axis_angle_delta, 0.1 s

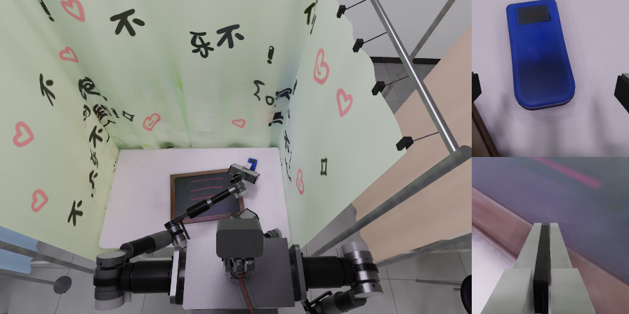R 352 25 31, 60 55 -58, 68 -74 0, 0. L 601 -94 71, 57 -30 -76, -46 -89 0, 75. Camera -104 23 1408, 51 -3 -86, -3 -100 2

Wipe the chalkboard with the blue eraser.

right position: 0.0 0.0 0.0; rotation: -0.77 0.64 0.05 0.1
left position: 0.2 0.4 0.2; rotation: 0.23 -0.02 0.97 0.5; gripper: 8.2
